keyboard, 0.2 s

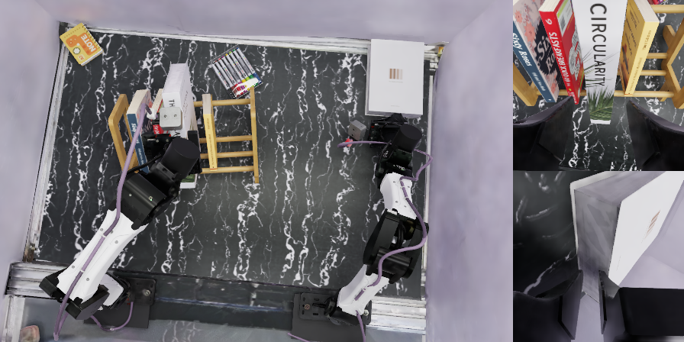R 397 1202 310, 1 61 80, 0 -80 61, 17. L -184 959 169, -4 74 67, 100 1 5, 61. Camera 1231, 0 99 13, 100 0 0

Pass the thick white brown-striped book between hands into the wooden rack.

R> d1 w6 x1
